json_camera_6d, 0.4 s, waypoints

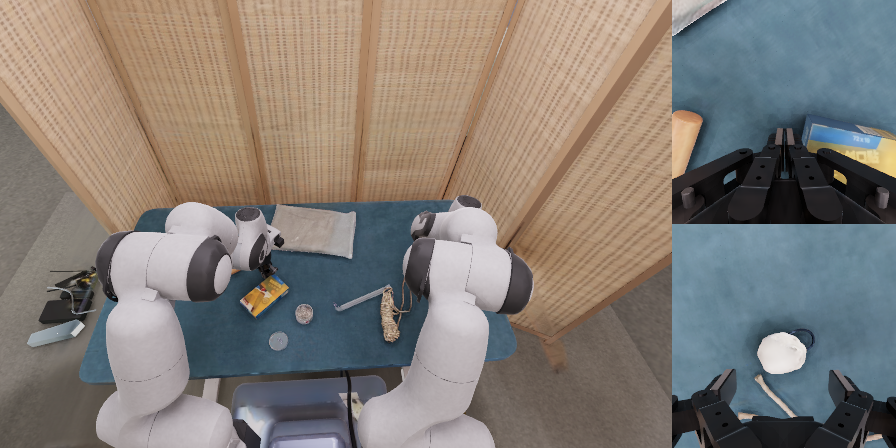R 378 147 1235, -2 65 76, -27 73 -63, 80. L -256 179 1231, -1 64 77, 84 42 -34, 1. Camera 1098, 2 -64 -77
{"right": {"position": [0.378, 0.147, 1.235], "rotation": [0.962, 0.221, -0.161, -0.272, 0.731, -0.626], "gripper": 0.080}, "left": {"position": [-0.256, 0.179, 1.231], "rotation": [0.539, -0.645, 0.542, 0.842, 0.421, -0.336], "gripper": 0.001}}

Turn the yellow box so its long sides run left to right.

{"right": {"position": [0.378, 0.147, 1.235], "rotation": [0.962, 0.220, -0.160, -0.271, 0.731, -0.626], "gripper": 0.080}, "left": {"position": [-0.216, 0.191, 1.224], "rotation": [0.540, -0.642, 0.544, 0.841, 0.423, -0.336], "gripper": 0.000}}
